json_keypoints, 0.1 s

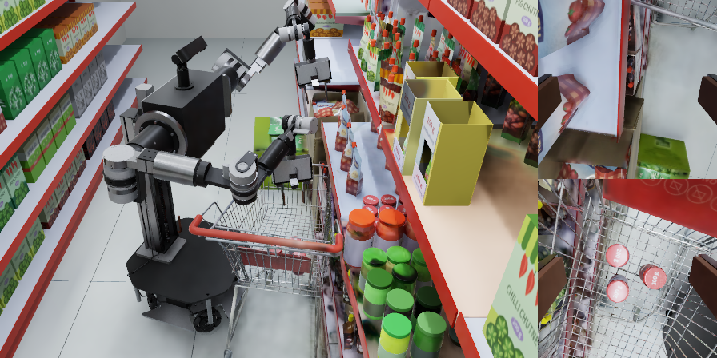R 473 -114 27, 16 -20 -97, -87 -48 -5, 66. L 420 362 216, 19 3 -98, -90 -39 -19, 74. Camera 871 -1473 1090, -28 78 -56, 94 34 0
{"right": {"points": [454.0, -90.4, 143.2, 510.7, -93.1, 29.1, 435.8, -134.7, 25.1]}, "left": {"points": [396.7, 358.3, 333.6, 377.6, 343.8, 207.0, 462.3, 380.4, 224.9]}}

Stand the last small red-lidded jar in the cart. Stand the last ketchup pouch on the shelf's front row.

{"done": true}
